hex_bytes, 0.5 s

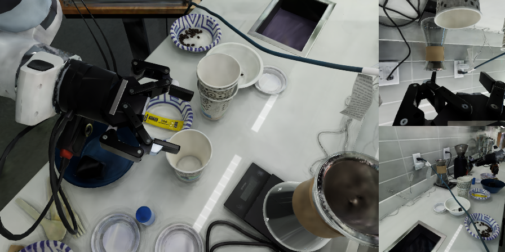R -3 320 170, 94 26 -21, 22 -1 98, 88. Camera 540, 0 89 46, 100 0 0

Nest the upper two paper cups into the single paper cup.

96FB0773A8C3782837006
